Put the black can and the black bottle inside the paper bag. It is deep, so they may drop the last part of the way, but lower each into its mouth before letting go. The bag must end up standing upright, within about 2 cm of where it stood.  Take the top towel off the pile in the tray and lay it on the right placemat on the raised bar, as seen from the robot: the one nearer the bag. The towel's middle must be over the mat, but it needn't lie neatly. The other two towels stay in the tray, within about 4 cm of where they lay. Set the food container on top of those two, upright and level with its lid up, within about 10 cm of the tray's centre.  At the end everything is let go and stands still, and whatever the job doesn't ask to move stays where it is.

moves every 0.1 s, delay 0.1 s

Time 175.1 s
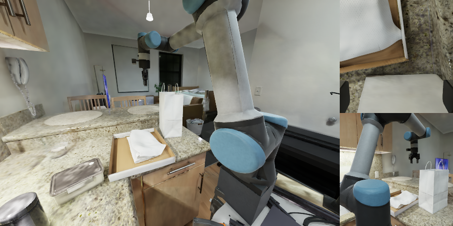C517 R450513444497600503474496596080

R405547383500500504500
R428537406
R415548368499500504500
R437537396499500503500
R430548358498500504500
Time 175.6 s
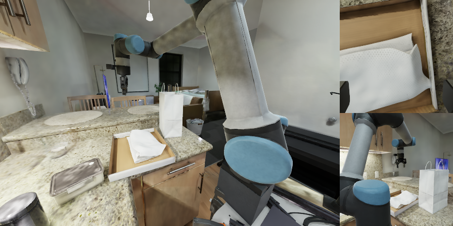C517 R425525412493600503474495596080

R449537389499500503500
R446547352498499503500
R462536385498499502500
R464544352497499503500
R476534386498500502500
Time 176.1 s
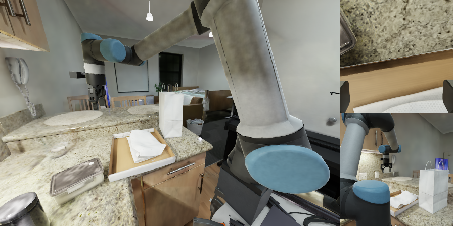C517 R408537374490599502474496596080

R480541358497500503500
R488532392498500502500
R494537370497500503500
R498528402498500502500
R504532387497500502500
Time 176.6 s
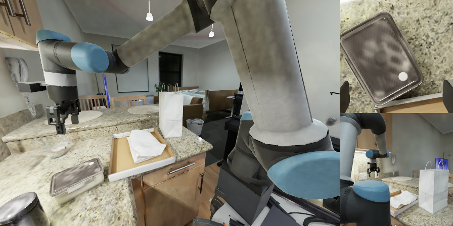C517 R403547337487599499474497596080

R510532384497499502500
R514531388496499501500
R514526407497499501500
R511518436
R508512462
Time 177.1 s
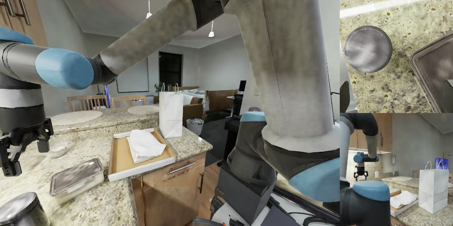C517 R406555306485599497473499596080

R504507480
R502504490
R501503495
R500502498
R500502499
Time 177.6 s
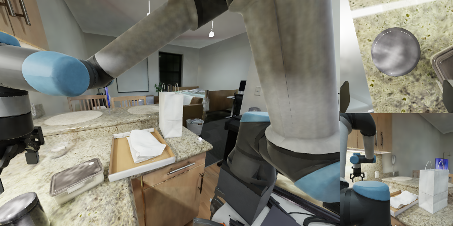C517 R407557301485599496473500596080

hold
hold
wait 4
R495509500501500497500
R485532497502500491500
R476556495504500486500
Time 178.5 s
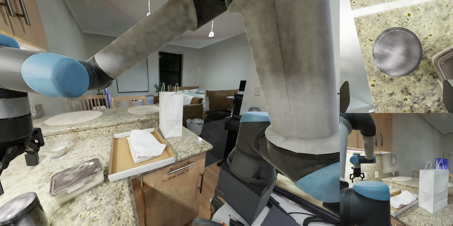C517 R406559301487599496473500596080

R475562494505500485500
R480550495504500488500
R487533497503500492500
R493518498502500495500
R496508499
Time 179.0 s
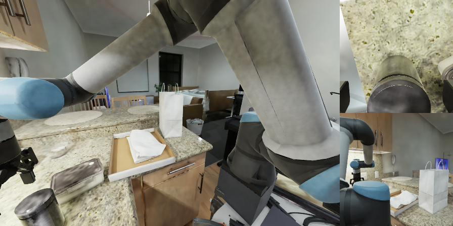C517 R401573299499600499473500596080

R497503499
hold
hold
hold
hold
